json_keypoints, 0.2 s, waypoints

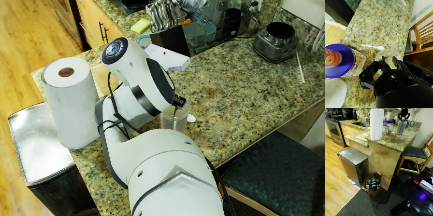R 703 -67 183, 27 -42 -87, -69 -71 13, 34. Camera 155 9 824, 64 -4 -77, -7 -100 -1
{"arm": {"points": [670.2, -16.9, 286.6, 721.4, -48.3, 179.3, 684.3, -86.6, 186.3]}}

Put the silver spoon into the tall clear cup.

{"arm": {"points": [664.6, -13.3, 285.9, 709.6, -52.9, 181.0, 689.9, -73.2, 184.0]}}
